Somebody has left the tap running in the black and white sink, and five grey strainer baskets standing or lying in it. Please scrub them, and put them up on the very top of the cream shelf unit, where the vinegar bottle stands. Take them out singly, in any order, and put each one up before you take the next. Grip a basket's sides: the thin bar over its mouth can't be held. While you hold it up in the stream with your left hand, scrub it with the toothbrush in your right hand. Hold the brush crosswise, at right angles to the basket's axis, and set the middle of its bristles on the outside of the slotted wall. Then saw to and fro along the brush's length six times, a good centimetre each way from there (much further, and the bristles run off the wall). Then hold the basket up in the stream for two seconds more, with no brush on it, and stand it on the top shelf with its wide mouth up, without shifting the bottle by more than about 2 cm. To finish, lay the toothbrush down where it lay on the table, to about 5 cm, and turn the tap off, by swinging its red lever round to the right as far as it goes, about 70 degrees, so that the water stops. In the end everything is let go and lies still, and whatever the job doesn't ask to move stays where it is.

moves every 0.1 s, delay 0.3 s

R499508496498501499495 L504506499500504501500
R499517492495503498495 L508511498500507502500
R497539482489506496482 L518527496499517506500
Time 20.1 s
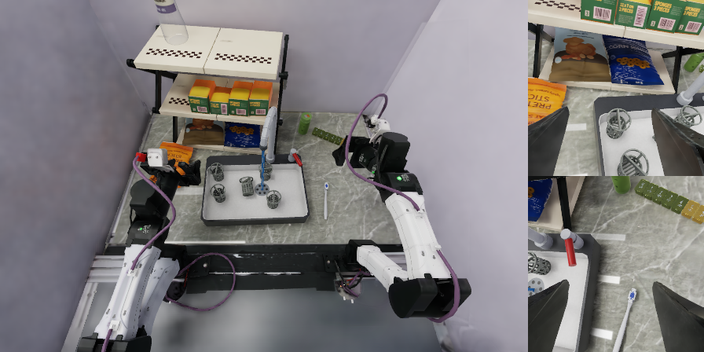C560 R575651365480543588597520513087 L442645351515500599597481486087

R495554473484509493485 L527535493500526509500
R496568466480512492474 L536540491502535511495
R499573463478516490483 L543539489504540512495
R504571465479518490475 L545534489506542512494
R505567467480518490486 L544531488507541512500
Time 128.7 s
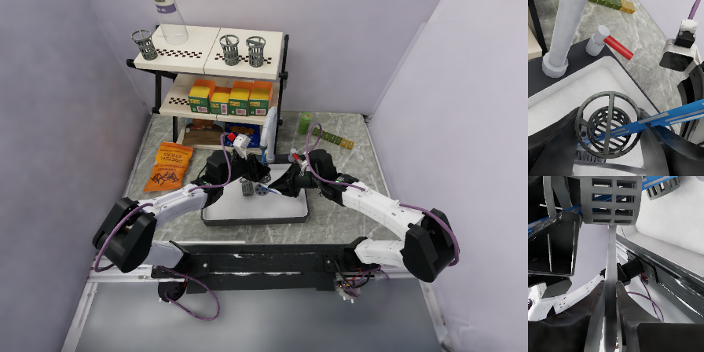C560 R510670340418549529541586470013 L506669361575522562564452440057

R510490474504496505490
R507496478502496504490
R503501484499496502490
R495509494495495500490
R491514500493495499490
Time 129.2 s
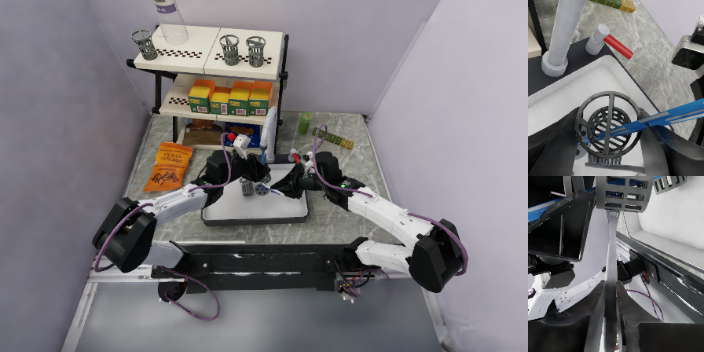C560 R513666337417545532538589475013 L506669361575522562564451440057

R487515505492495498490
R484509509494495499490
R487500505497495501490
R491497499498495502490
R498494489500495503490
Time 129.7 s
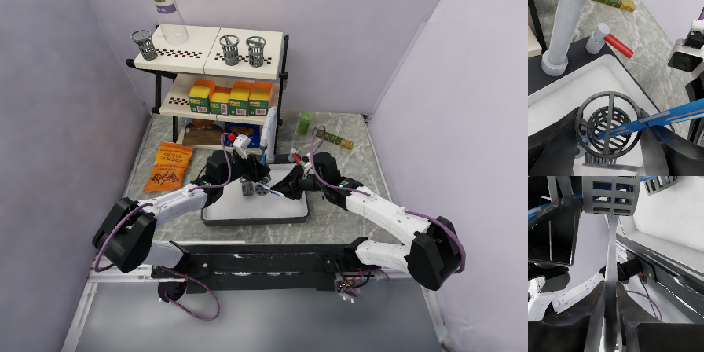C560 R512669338418548530540587471013 L506669361575522562564451440057

R502492483502495504490
R506490478503495505490
R510490473503495505490
R507496477501495504490
R503501482499495503490
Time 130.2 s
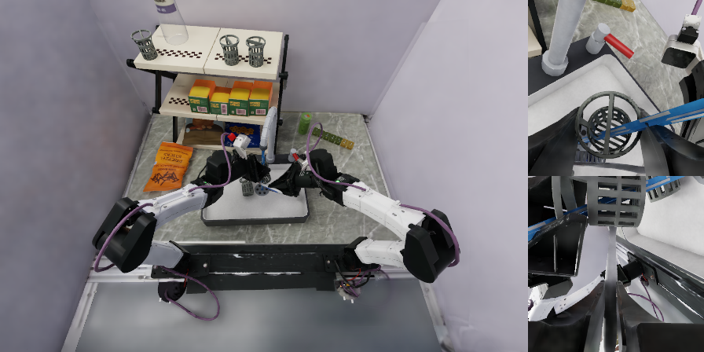C560 R511668340418548531540587471013 L506669361575522562564451440057

R495509491496495500490
R490515498493495499490
R486515503492494498490
R483511507493494499490
R485501503496494501490
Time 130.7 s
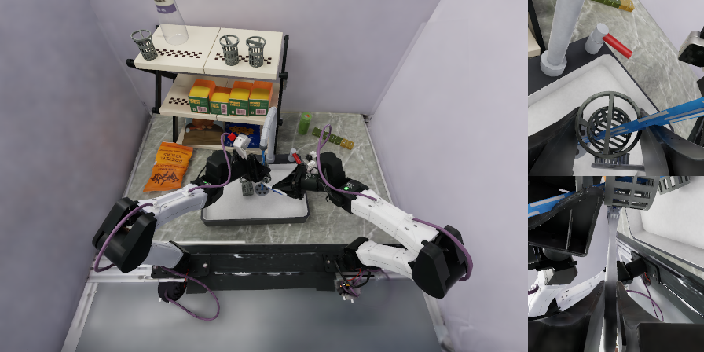C560 R513665337417545534538589475013 L506669361576522561563451440057

R490497497498495502490
R497494488500495503490
R501491481502495505490
R505489476503494505490
R508490471503494506490
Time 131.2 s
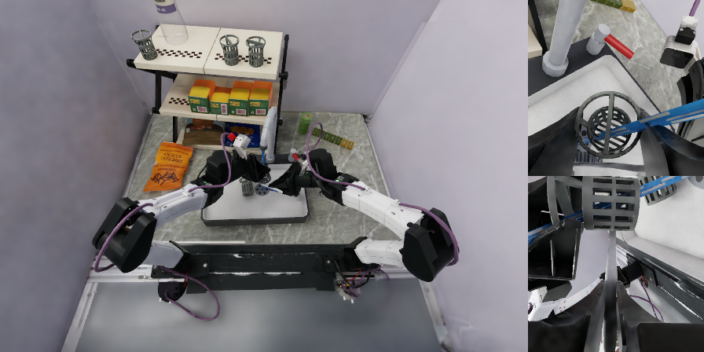C560 R511670341419550531541586469013 L506669361575522562564452440057

R505495476501494504490
R502501481499494503490
R494507491496494501490
R490513498493494499490
R486515503492494499490
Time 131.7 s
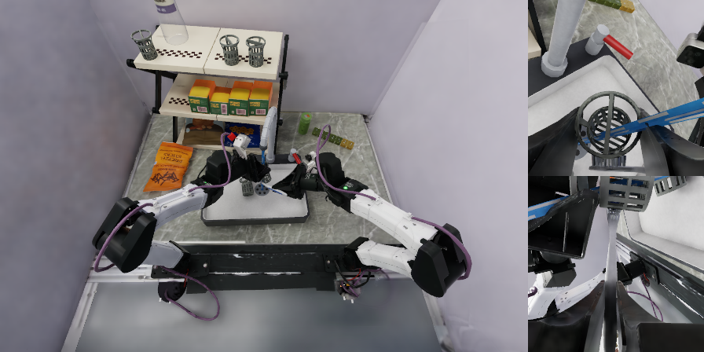C560 R514665337417544534538589475013 L506669361575522562563452440057

R483510507493494499490
R486500502496494501490
R489495497498494503490
R497493487500494504490
R502491481502494505490
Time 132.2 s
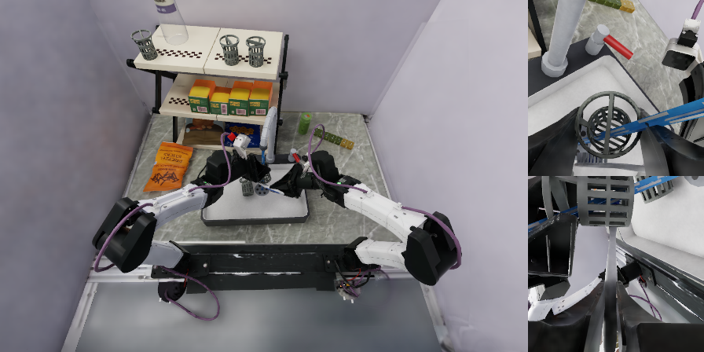C560 R511670340419550531541586469013 L506669361575522562564452440057

R505489476503495506490
R509490471503494506490
R505496476501494504490
R501501482499494503490
R494508492496494501490
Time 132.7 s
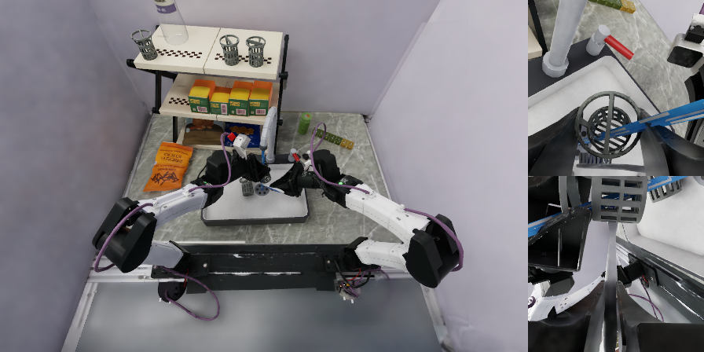C560 R512667339418547533539588472013 L506669361575522562564452440057

R490513497494494499490
R486514503493494499490
R483510507493494499490
R485500503496494501490
R489495498498494503490
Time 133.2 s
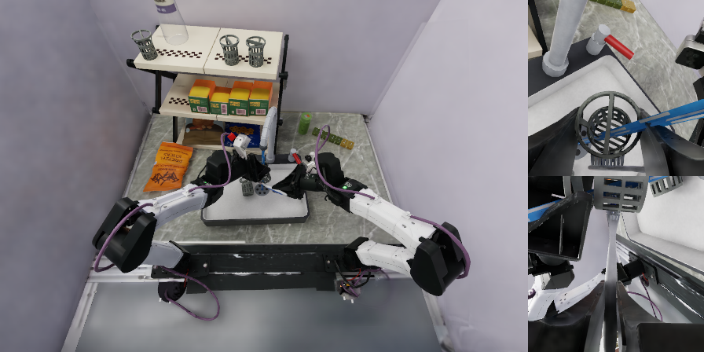C560 R513668338418547533539588472013 L506669361575522562564452440057

R497493487500495504490
R502491481502495505490
R506489475503495506490
R508491471503494506490
R505496476501494504490
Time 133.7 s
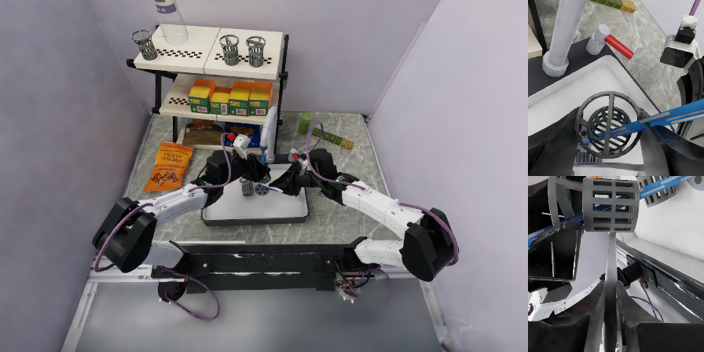C560 R511670341419550531541586470013 L506669361575522562564452440057

R500501483499494503490
R494508492496494501490
R490512498494494499490
R490511498494494500490
R491505497496494501490
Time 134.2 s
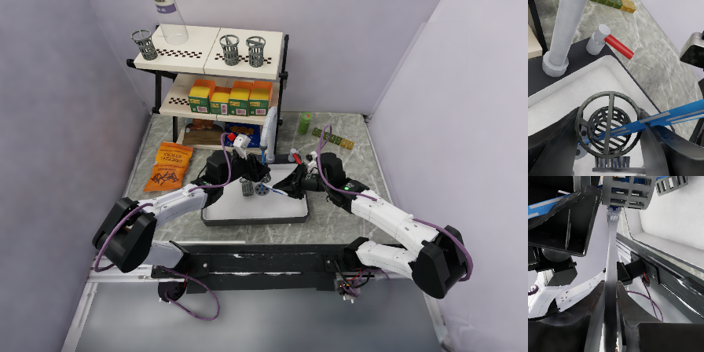C560 R514665337417544535537589475013 L506669361575522562564452440057

R493496493499494503490
R493492493500494504490
R494493493500494504490
R494493492500494504490
R494493493500495503490
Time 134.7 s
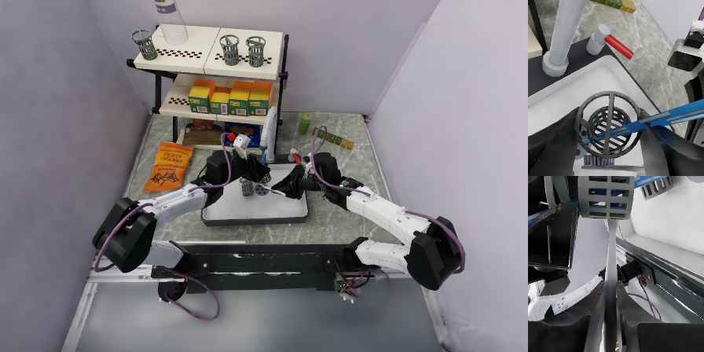C560 R513670338419549532540587471013 L506669361575522562564452440057

R494494494500495503490
R495496495500497502490
R497499496
R499501498
R500502499
R500502499
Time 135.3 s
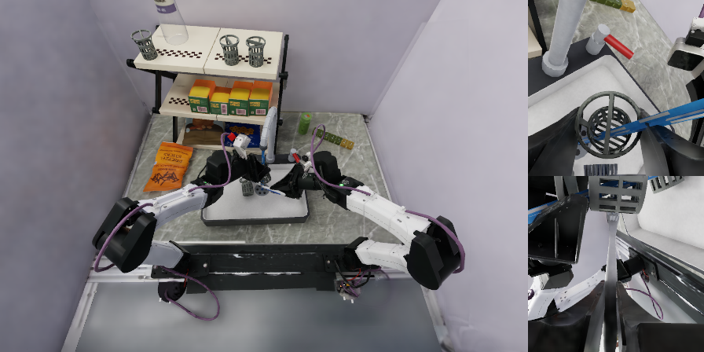C560 R512668337416546529539588472013 L506669361575522562564452440057

R500502499
R500502499
R500502499
R500502499
R500502499
R501502500
R501502500
R501502501
R501502501
R501502501
R501502500
R501502500
R501502500
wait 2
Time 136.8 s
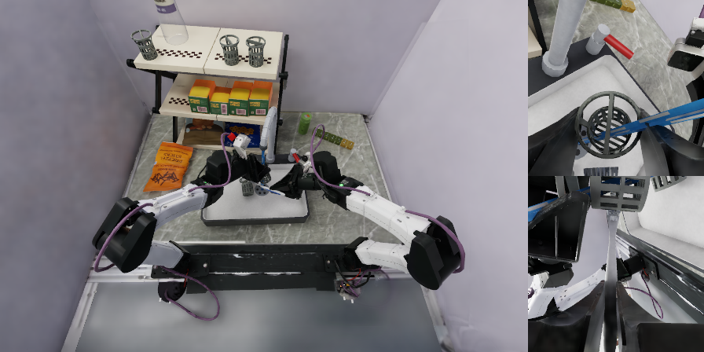C560 R512667337416546529539588473013 L506669361575522562564452440057

R497500492
R494498485
R505488469
R520477458
R530472456
R531477458
R525492465495500496490
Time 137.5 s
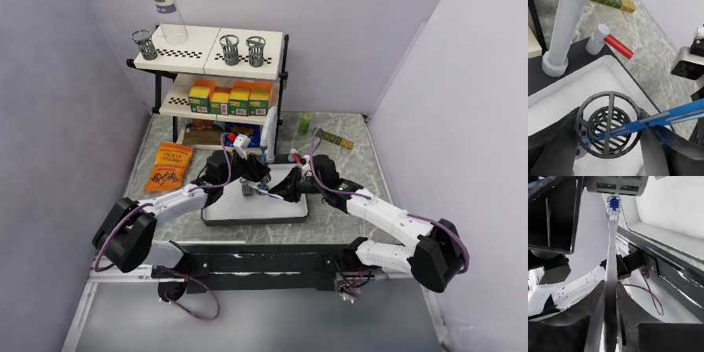C560 R511666332416546528539588473013 L506669361575522562564452440057

R520502472493500494490
R514504481493500495490
R510502486495500496490
R506500492497500498490
R503498495
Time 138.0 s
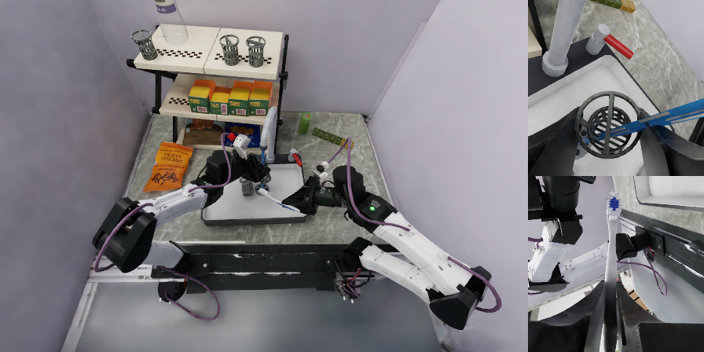C560 R520655318415542530536590476013 L506669361575522562564452440057

R501497497
R501496498
R501496498
R500496498
R500496498
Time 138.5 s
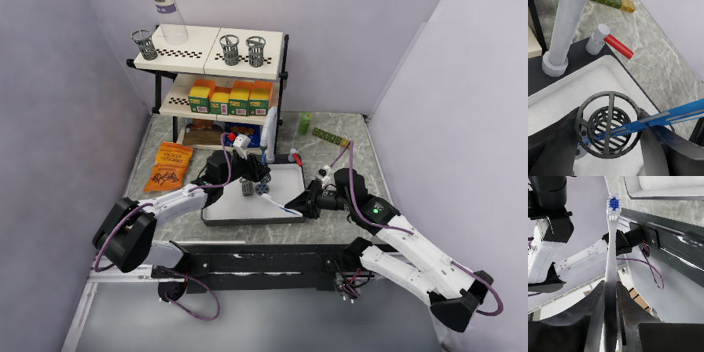C560 R522657316416546529538588473013 L506669361575522562564452440057

R500495499
R500495500
R500496501
R500498501
hold
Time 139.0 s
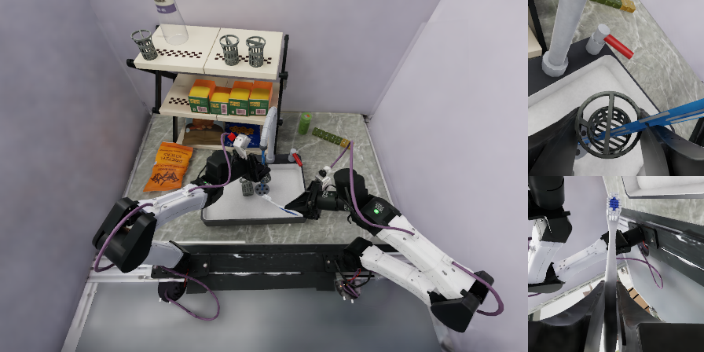C560 R522657316416546529539588472013 L506669361575522562564452440057

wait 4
L494494503
L487489505
L472474511
L457457518
L449439522503501499490
L447433520504503499490
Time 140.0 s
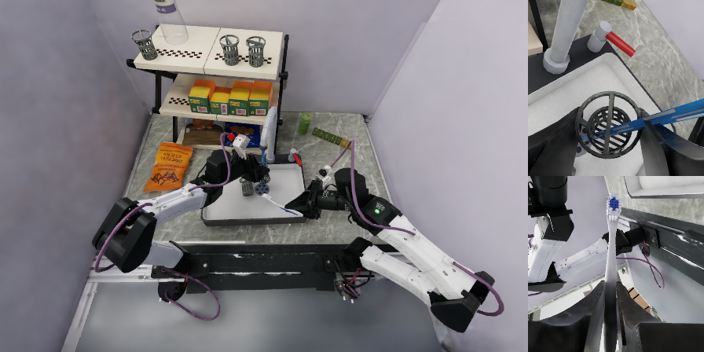C560 R522656316416546529539588473013 L504670362575524562564451441057

L449437515503503501490
L450445512501503502490
L452447512501500504490
L453444513503498505490
L456443516505493508490
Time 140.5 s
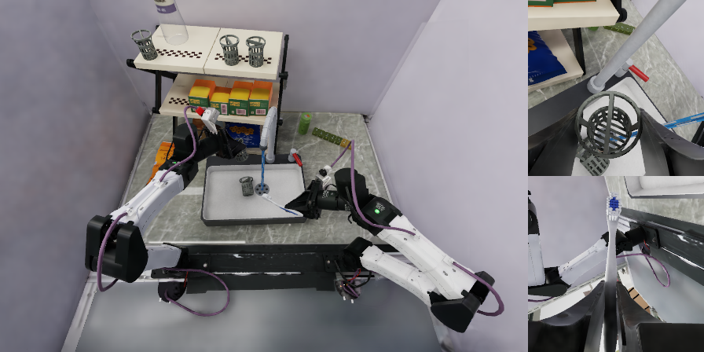C560 R522656316416546529539588473013 L482648374571520567567452443057

L457446519505489509490
L458448521506484511490
L456448525508479512490
L454445528511473514490
L452442530513469515490
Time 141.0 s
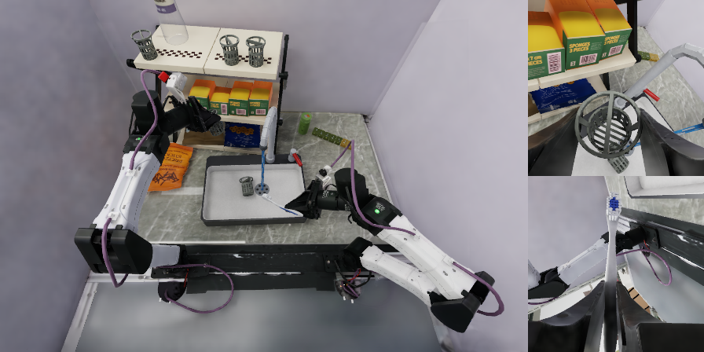C560 R522656316416546529539588473013 L463623382564516575574461445057

L450440531514466515490
L448438531514465515490
L450444534514466514490
L454449537513467514490
L466471541508474511490
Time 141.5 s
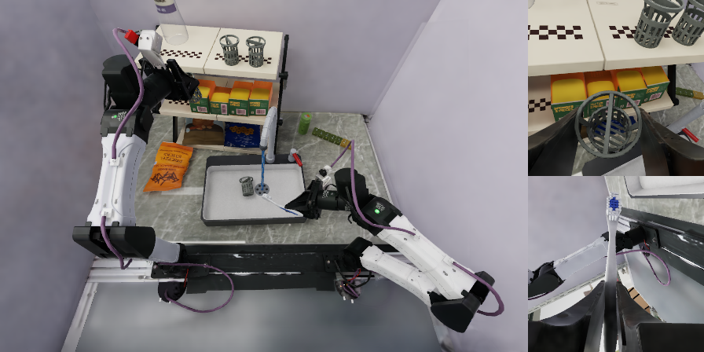C560 R522656316416546529539588473013 L450600391540509591590480462057

L475487545505481508490
L484504544501488505490
L490510542500492503490
L495507535500495502490
L497503529501496502490
